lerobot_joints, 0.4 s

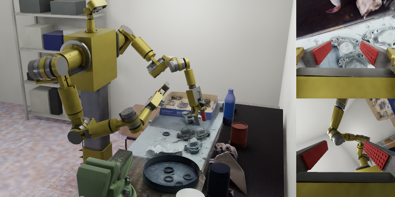R joints -80 95 -98 101 96 -75 -119, 434 -46 317, 5 97 25, -66 22 -71, 82. L joints -142 -103 151 -61 -27 85 -44, 620 94 89, 31 -9 -95, -26 -97 1, 69. Camera 947 -1674 879, -32 88 -34, 94 34 0
{"right_j1.pos": -79.6, "right_j2.pos": 95.5, "right_j3.pos": -98.2, "right_j4.pos": 100.7, "right_j5.pos": 95.9, "right_j6.pos": -74.9, "right_j7.pos": -118.5, "right_grip.pos": 99, "left_j1.pos": -142.3, "left_j2.pos": -102.7, "left_j3.pos": 151.1, "left_j4.pos": -61.2, "left_j5.pos": -26.6, "left_j6.pos": 84.5, "left_j7.pos": -44.1, "left_grip.pos": 83}

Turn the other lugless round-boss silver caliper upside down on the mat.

{"right_j1.pos": -79.6, "right_j2.pos": 95.5, "right_j3.pos": -98.2, "right_j4.pos": 100.7, "right_j5.pos": 95.9, "right_j6.pos": -74.9, "right_j7.pos": -118.5, "right_grip.pos": 99, "left_j1.pos": -140.3, "left_j2.pos": -102.7, "left_j3.pos": 151.5, "left_j4.pos": -60.1, "left_j5.pos": -25.1, "left_j6.pos": 82.4, "left_j7.pos": -44.6, "left_grip.pos": 85}
